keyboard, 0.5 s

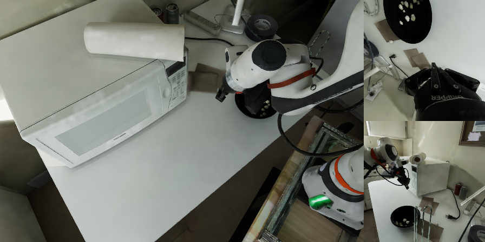R 144 701 477, -13 92 37, -58 23 -78, 0. Camera 864, 0 89 45, 100 0 0

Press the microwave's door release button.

> a49 f25 s18 i4 q1 j1
